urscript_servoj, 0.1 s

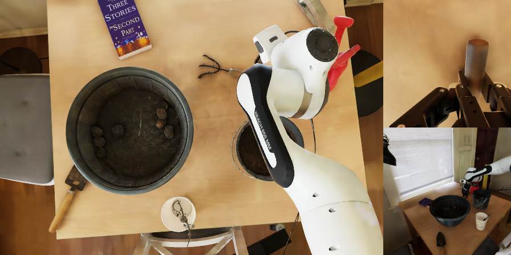R joints -46 70 24 -56 -9 125 -81, 685 -383 15, 16 19 -97, -76 65 0, 21. Camera 549 -159 947, 9 0 -100, -46 -89 -4
servoj([-0.8085, 1.2212, 0.4189, -0.9751, -0.1538, 2.1839, -1.4218])
rq_move(193)

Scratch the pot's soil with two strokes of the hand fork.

servoj([-0.8104, 1.2131, 0.4173, -0.9846, -0.1554, 2.1842, -1.4203])
rq_move(255)
